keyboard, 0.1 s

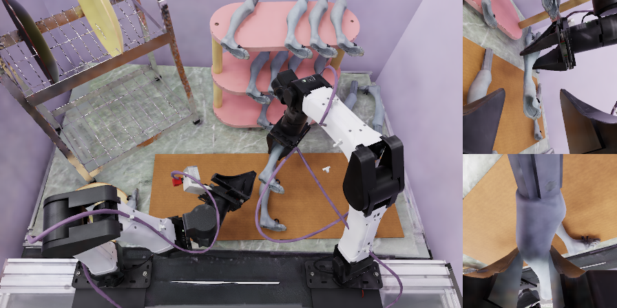R 150 806 493, -4 100 6, 79 7 -61, 29. L 52 767 389, 37 1 93, 38 -92 -14, 67. Camera 944, 2 86 52, 100 -3 0

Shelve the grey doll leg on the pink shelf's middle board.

R> a2 r1 w2 e1 x29 L> f1 s1
